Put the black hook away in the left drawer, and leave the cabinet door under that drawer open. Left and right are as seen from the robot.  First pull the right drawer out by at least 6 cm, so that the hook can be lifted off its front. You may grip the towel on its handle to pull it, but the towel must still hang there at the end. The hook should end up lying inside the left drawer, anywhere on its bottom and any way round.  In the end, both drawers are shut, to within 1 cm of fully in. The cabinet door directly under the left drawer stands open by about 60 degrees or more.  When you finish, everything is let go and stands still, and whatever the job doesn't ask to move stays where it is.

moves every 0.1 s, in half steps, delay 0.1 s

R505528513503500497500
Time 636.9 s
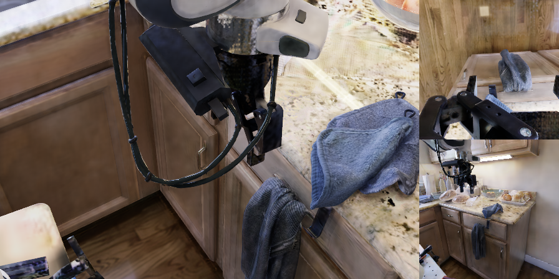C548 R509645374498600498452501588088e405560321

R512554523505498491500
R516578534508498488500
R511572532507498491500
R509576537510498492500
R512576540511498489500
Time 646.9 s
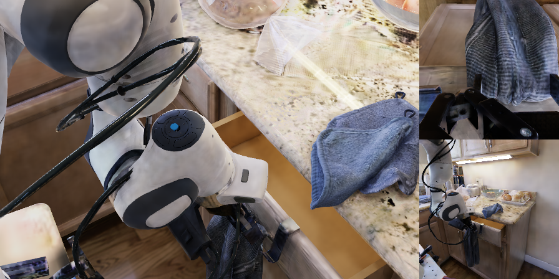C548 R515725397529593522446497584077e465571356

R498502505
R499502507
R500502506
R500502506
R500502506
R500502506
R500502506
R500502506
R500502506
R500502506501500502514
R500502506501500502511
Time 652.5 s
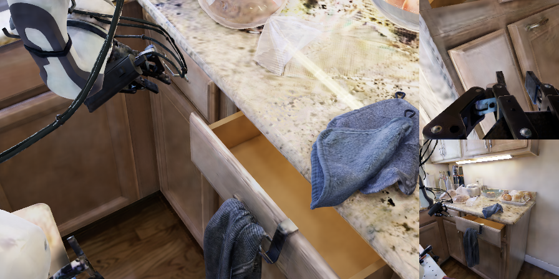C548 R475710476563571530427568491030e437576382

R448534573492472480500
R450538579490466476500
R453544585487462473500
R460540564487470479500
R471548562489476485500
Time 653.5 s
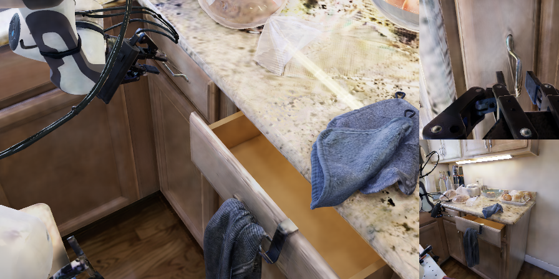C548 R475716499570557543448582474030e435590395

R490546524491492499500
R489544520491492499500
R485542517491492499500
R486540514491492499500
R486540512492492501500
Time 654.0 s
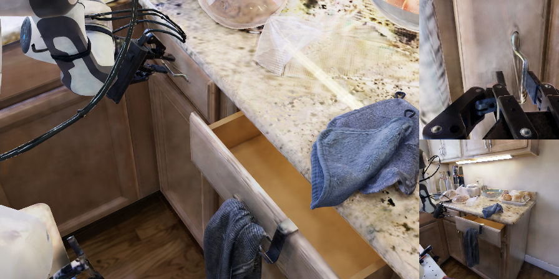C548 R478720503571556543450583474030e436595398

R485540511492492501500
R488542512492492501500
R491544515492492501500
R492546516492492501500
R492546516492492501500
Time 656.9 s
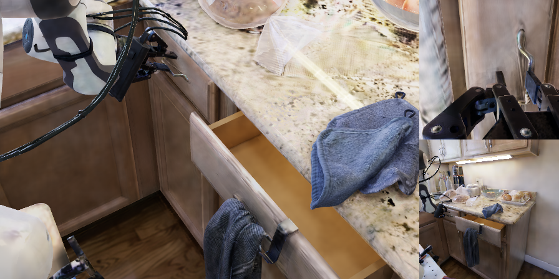C548 R479719504571555543452583473030e436596399

R458538487491492504500
R469540493491494504500
R475540497493494505500
R476536499493494505500
R480534504493494505500
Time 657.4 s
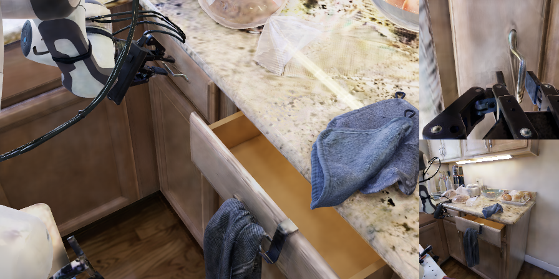C548 R478721503571556543452583472030e436596399

R483534505493494505500
R483536507493494505500
R489538509493494505500
R489540511493494505500
R489540511493494505500
R489538511493494505500
R491536510493494505500
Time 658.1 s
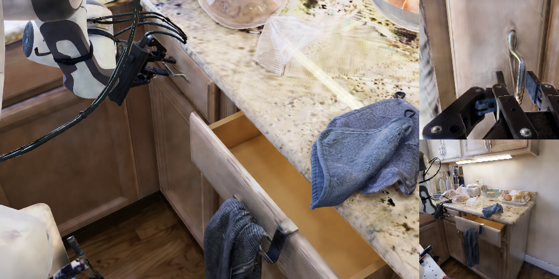C548 R479723504571556543452583472030e436598400

R485532506493492505500
R485524506495494504500
R486518504495494504500
R488514503495496504500
R489508500
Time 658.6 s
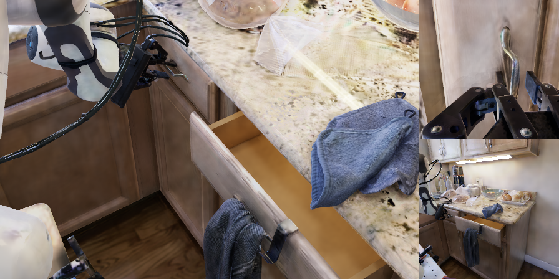C548 R478726505570557543452582469030e437600401

R490504498
R491502495
R493500494
R495500493
R495500493
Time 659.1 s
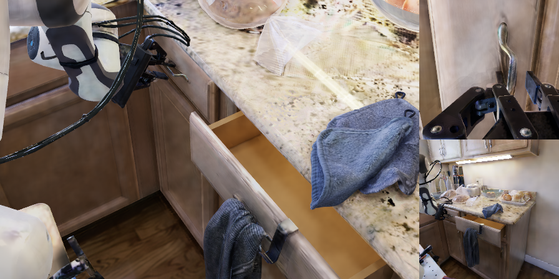C548 R477727505568558544451581468030e437601402

R496500495
R496500495
R496498495
R498498496
R498498496
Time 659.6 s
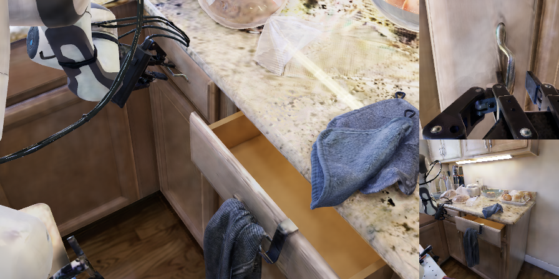C548 R477727505568559543451581468030e437600402

R500498496
R500498496
R499496498
R499496498
R500494500
R500494500
R503488501
R505482502
R504482500
R504486500
R503492497
R503496497
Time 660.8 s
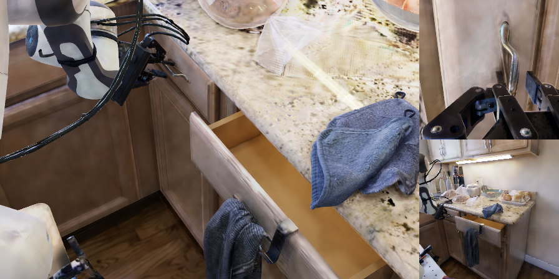C548 R477725506568559543451581468030e437600401

R503498497500500500470
R503498497500500500470
R503498497500500500472
R503498497500500500481
R504498498500500500490
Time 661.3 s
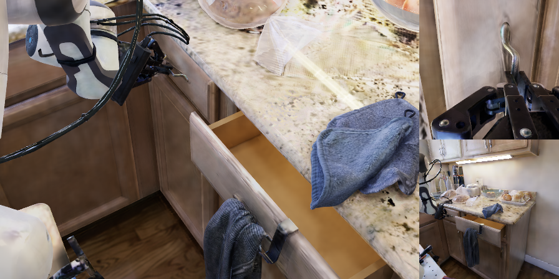C548 R477725505568559543451581468010e437599401

R504498498500500500490
R504498498500500500490
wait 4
R477498481
R451498466
R442498459
R421498446
R410500440
R415500442
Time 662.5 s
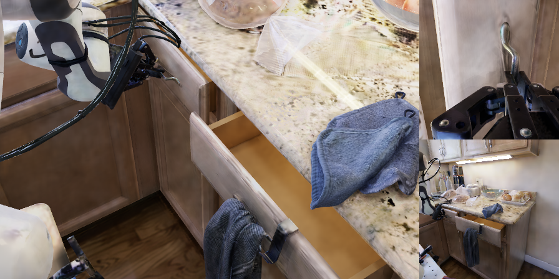C548 R470725501568560543450580468010e434596400

R412500439
R415500442
R421500446
R442500459
R451500464
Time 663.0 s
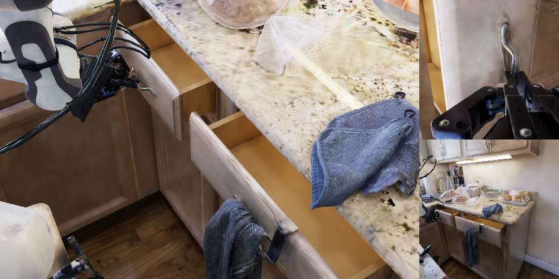C548 R456725492567560544450580467010e430592397

R459500469
R462500470
R464500471
R468500474
R470500475
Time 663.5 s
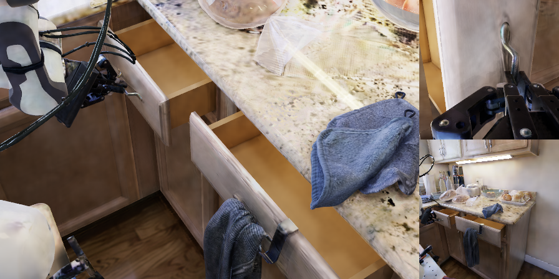C548 R451725489567560544450580467010e427590396

R471500477
R473500477
R473500477
R476500480
R482500484
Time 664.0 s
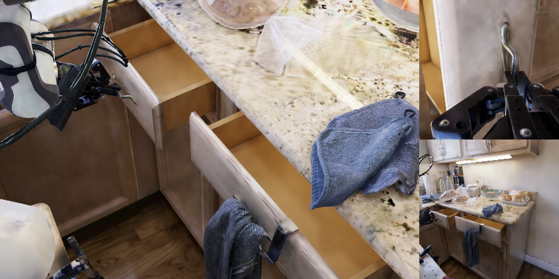C548 R448725487567560544450580467010e426589396

R486500486
R490500487
R491500489
R491500489
R491500489
R494500490
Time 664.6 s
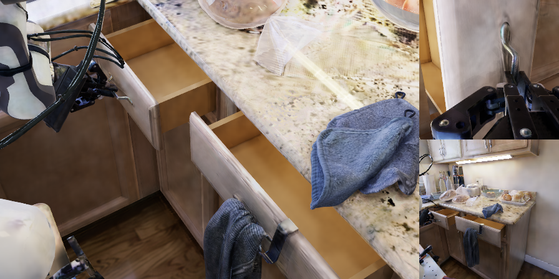C548 R446725486568559544450581468010e425589395

R500500494
R503500497
R506500500
R508500499
R508500499
R508500499
R508500499
R508500499
R508500499
R508500499
R508500499500500500515
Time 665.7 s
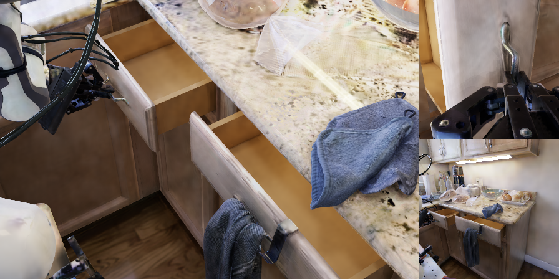C548 R445725485568559544451581468010e424589395

R508500499500500500515
R508500499500500500515
R503500507501500502508
R500498520
R498498520
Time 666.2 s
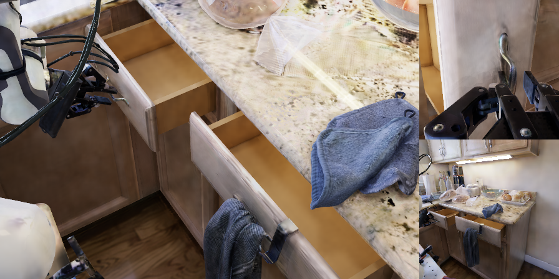C548 R446725483569558543452582467025e424588395

R498500520
R498504516
R498508512
R499510507
R497512503
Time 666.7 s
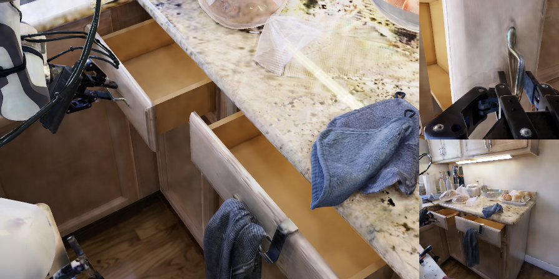C548 R447724485569558543452582469025e424588394

R477488477500500504500
R458460450500502504500
R475448428502510514500
R500436411503516523500
R521436415504516524500
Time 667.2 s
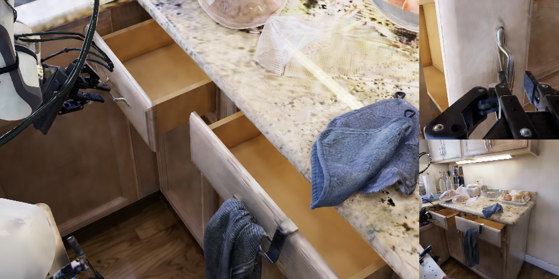C548 R442722480567562541445578470025e425584391

R543438411504520526500
R550442406503522529500
R543450411504520526500
R542450409505520528500
R543450406506522530500
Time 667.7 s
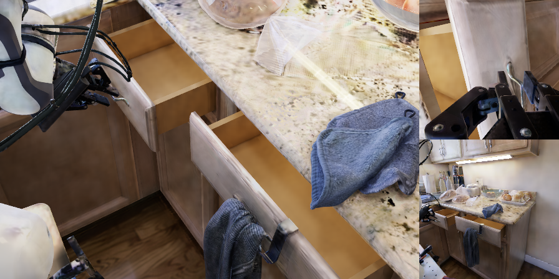C548 R451714468559573535429567480025e430573379

R538454413504520526500
R542454409504520526500
R543456406503522529500
R540460414504518524500
R546462412503520523525
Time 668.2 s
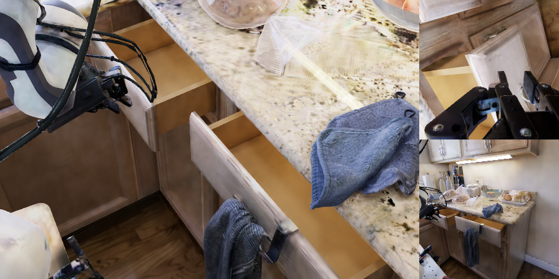C548 R459709456548582529415552493025e434566367

R549462408502522521525
R546466412500520520523
R549468408501522517514
R552472407500524515506
R553474404500526515500
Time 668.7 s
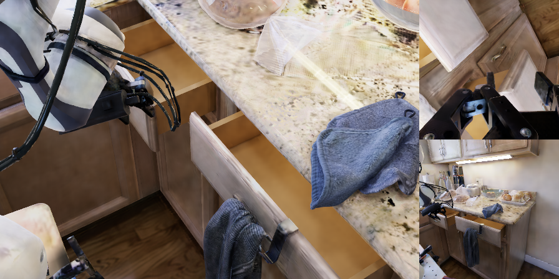C548 R469705444541588524409540509050e436562357

R555478403499526513500
R557480403499526513500
R555484403499526513500
R555486403500526515500
R555486403502526514500
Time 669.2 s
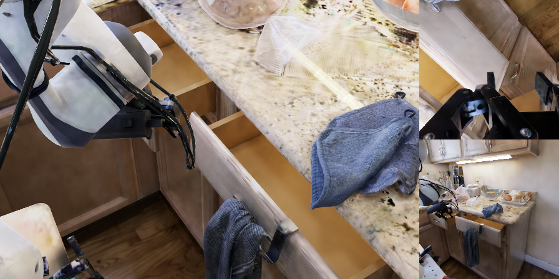C548 R481703429536592517409530528050e437559349

R555488403502528514500
R535488427499518509500
R531490429499518509500
R533490428500518511500
R544490417499522513500
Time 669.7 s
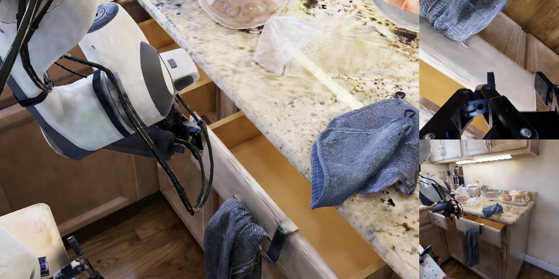C548 R493702416530595512414522545050e437558342

R530492431500516511500
R532492431500516511500
R533492428499518513500
R540494419500522515500
R527494435498516512500
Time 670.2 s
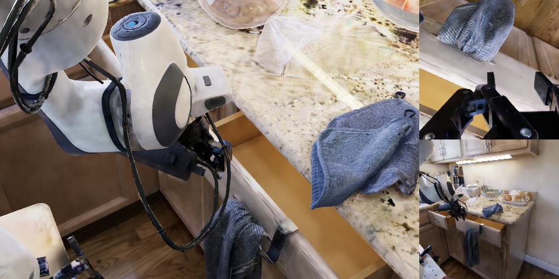C548 R504701405525596510420514559050e438558338

R525494431496516512500
R527494428497518514500
R535494416496522517500
R521494435495514513500
R521494437495516515500
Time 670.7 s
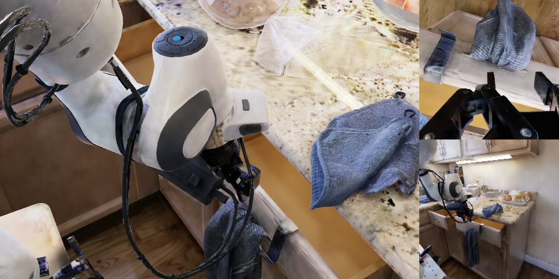C548 R512701395521598508428509569050e439558336

R528492437496518517500
R534492432497520519500
R526492444496514517500
R521494452495512515500
R515498459495510515500
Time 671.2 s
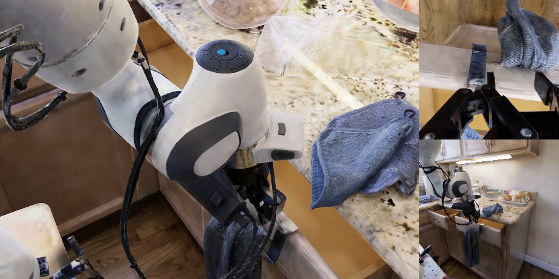C548 R520699385515599507438504578050e440558334

R512500460495510515500
R511502463495508515500
R509504468496506512500
R506506472496504510500
R503506475496502510500
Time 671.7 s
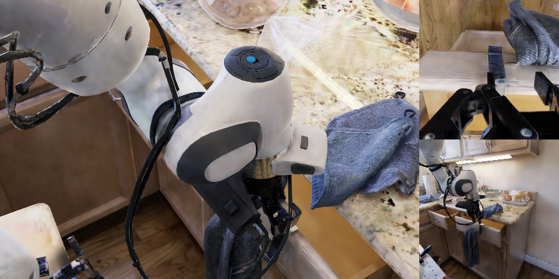C548 R524698380512599507445501583050e441558333

R502506478494502511500
R502506478495500513500
R502504478496500510500
R497506482496498510500
R492506486495498509500
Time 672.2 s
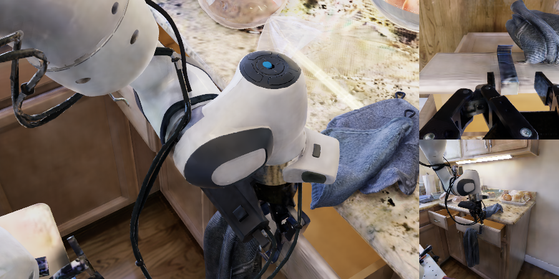C548 R527698377511599506448500585050e441558334

R488506492495496509500
R487506495495496509500
R487504495495496509500
R487504495495496509500
R490504496497496508500
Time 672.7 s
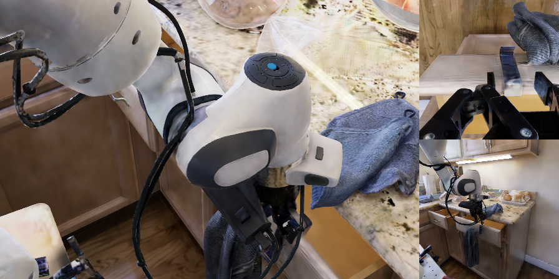C548 R526699376508600505447500585050e442558334

R493502499
R496502500
hold
hold
hold
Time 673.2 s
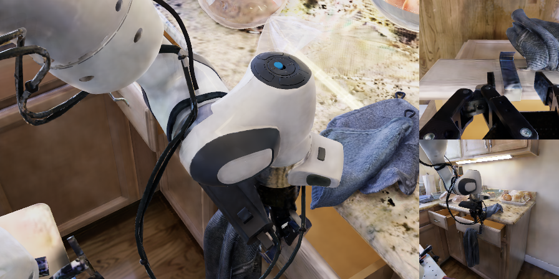C548 R526699375506600504446500584050e442558335

hold
R502530506503500497500
R506554508504500494500
R510568509503500492500
R511574506501500491500
R510568504499500492500
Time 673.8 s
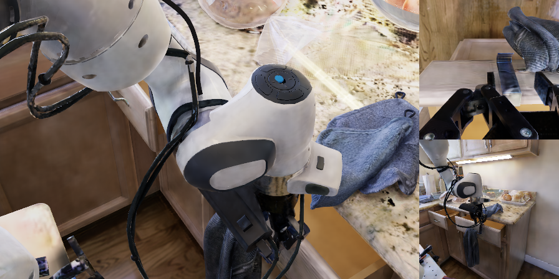C548 R526706377506600507447497585050e445560341

R512558502499500492500
R515538500497500493500
R518528497497500493500
R520520496499500492500
R519518494499500492500
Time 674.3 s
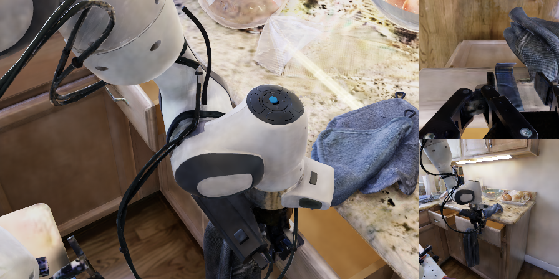C548 R525714378506600506446498584050e450563351

R517520493499500492500
R516520491500500494500
R517520493500500494500
R518516490500500494500
R518510490499502492500
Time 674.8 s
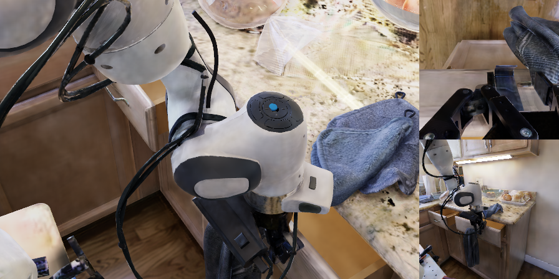C548 R526717379506600507446498584050e452565354

R518506490499502492500
R515502489499502492500
R513500490500500494500
R513498490500500494500
R513498490500502494500
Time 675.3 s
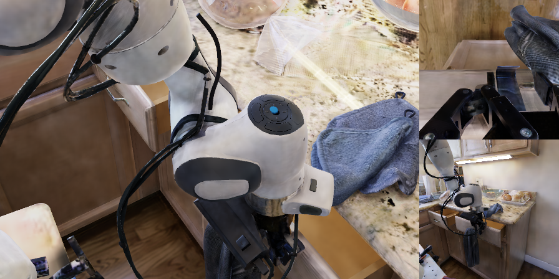C548 R526718379507600506446498584050e454565355

R511498491500502494500
R506500493
R500502496
R495502498
R495500498
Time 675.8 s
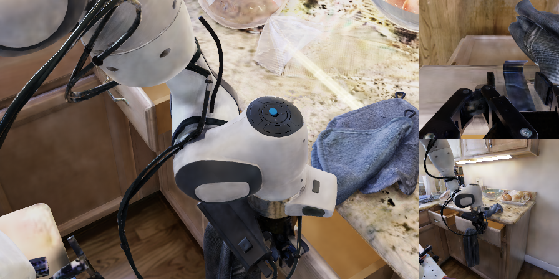C548 R528718378510599506446500584050e454566355

R496500500
hold
hold
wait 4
R498498501500500500460
R498498501500500500460
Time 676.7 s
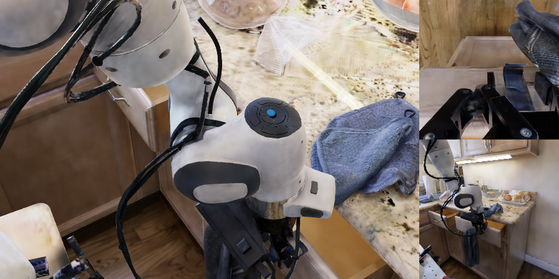C548 R528718377509599506447500584048e454566355

R498498501500500500460
R498498501500500500461
R498498501500500500470
R500498500500500500479
R500498500500500500480
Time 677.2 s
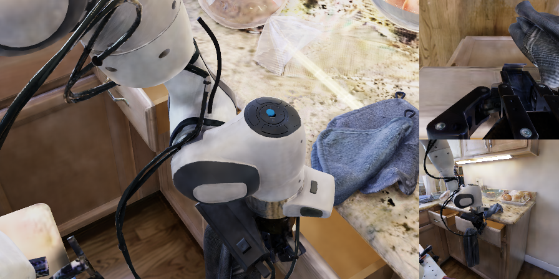C548 R528718378510599506446500584020e453565353

R499498498500500500480
R500498500500500500480
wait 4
R498452496
R496406495
R488368512
R479338528509502501490
R455372553510504504490
R443416571509504505490
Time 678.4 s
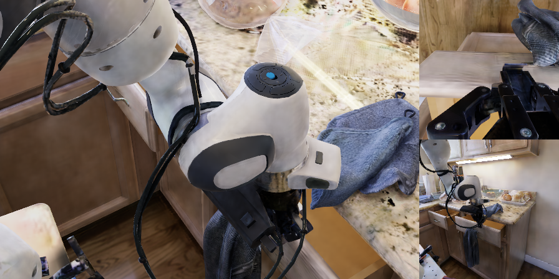C548 R528700380512599505445502584020e445560342

R439456582502502506490
R454486560
R461498562495502504490
R466502564495502504490
R464502575494502502490
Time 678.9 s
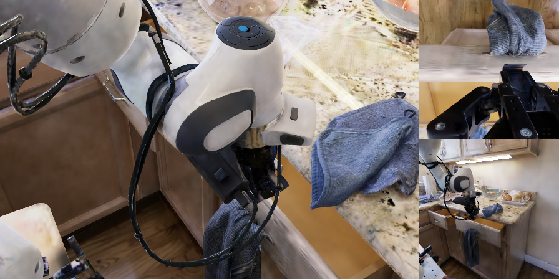C548 R519694394511599509446498584020e439558334

R475504560494502502490
R476504566493502503490
R478506572493502503490
R476506584493502503490
R483508568493504503490
